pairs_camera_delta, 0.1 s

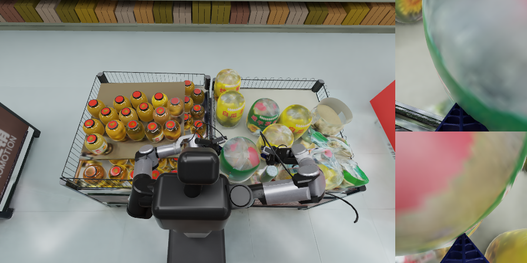R 402 153 1302, -55 8 83, 35 -88 31, 0. L 166 115 1354, 70 12 70, 30 85 -44, 0. Camera 1480, 0 -49 -87

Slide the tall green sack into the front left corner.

R: position x=-8 y=+5 z=-4 rotation rx=-1.4 ry=-1.4 rz=-0.3 | L: position x=+13 y=+17 z=-15 rotation rx=-1.2 ry=+2.0 rz=+1.6
